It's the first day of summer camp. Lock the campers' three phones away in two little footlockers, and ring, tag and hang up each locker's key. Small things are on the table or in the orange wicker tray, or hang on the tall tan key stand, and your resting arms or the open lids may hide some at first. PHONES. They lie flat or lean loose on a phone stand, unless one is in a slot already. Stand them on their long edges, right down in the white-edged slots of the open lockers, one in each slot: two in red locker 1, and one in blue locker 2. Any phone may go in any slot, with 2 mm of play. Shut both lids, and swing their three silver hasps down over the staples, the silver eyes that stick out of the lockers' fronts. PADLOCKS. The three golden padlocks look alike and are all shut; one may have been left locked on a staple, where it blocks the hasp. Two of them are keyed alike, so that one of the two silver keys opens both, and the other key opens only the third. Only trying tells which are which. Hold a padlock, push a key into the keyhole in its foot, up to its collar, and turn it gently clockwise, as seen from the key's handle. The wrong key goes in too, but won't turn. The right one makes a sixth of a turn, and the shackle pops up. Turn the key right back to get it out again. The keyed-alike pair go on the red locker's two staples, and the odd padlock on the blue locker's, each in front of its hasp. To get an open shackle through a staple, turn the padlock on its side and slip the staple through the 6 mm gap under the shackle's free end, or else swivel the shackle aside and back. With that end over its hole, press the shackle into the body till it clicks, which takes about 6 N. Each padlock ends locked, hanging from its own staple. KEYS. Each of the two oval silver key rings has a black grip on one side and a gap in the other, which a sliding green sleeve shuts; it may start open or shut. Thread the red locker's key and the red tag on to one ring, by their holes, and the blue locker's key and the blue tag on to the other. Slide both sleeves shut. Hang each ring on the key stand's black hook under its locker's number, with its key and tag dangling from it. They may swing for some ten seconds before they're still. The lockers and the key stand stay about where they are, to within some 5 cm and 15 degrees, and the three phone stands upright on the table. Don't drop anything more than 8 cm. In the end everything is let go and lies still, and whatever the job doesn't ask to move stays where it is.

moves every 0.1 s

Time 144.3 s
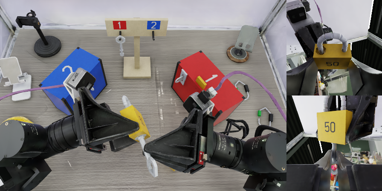C561 R502585274405480524477597492007 L501585284592470526472405488054

R500496498492499522494 L498498496505502481490
R500498499492499519494 L497501496503502484490
R500500499494499513494 L498504497501502490490
R501503500495500507494 L499507498498502495490
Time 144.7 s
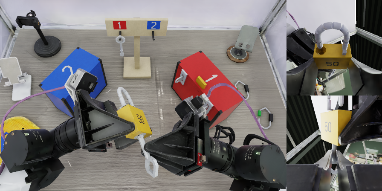C561 R502583274411462524458590486007 L500582283584451522454413480054

R501505500497500503494 L500509498497502499490
R500510502496501500494 L501512499496502501490
R500511502496501499494 L501513500496501502490
R500511503496501499494 L501513500495501502490
